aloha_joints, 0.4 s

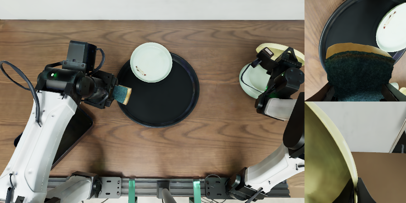R joints -22 113 45 69 7 -91, 470 -457 180, 88 -48 1, 1 3 100, 4. L joints -8 80 73 -63 14 -81, 300 167 207, 29 -28 -92, 89 -29 37, 40. Camera 64 36 787, 33 1 -94, 1 -100 0
[-0.144, 1.400, 1.275, -1.099, 0.247, -1.407, 0.42, -0.375, 1.976, 0.780, 1.210, 0.128, -1.584, 0.04]

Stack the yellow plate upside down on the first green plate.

[-0.144, 1.400, 1.275, -1.099, 0.247, -1.407, 0.31, -0.370, 1.981, 0.744, 1.223, 0.098, -1.577, 0.00]
